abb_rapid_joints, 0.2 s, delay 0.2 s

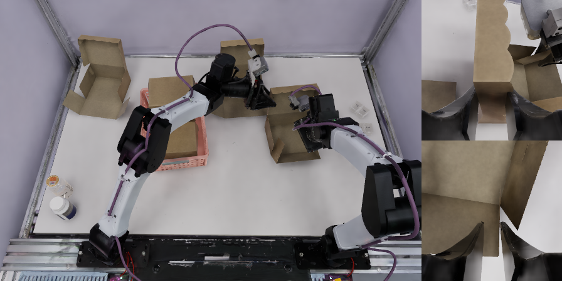R joints 8 86 51 -26 4 -18, 329 -281 68, 50 0 -87, 36 -91 21, 19. L joints -35 136 108 11 50 2, 437 -154 154, 7 -98 -19, -98 -10 20, 27. Camera -175 11 956, 50 2 -87, 1 -100 -2
T_ROB_R: MoveAbsJ [7.6,85.7,51.5,-25.8,4.0,-17.8], vmax, fine, tool0;
T_ROB_R: g_MoveTo 19.4;
T_ROB_L: MoveAbsJ [-34.8,136.0,108.0,10.6,49.8,2.5], vmax, fine, tool0;
T_ROB_L: g_MoveTo 26.8;

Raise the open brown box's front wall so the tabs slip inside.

T_ROB_R: MoveAbsJ [7.2,76.9,46.5,-25.7,2.8,-13.7], vmax, fine, tool0;
T_ROB_R: g_MoveTo 20.4;
T_ROB_L: g_MoveTo 23.3;
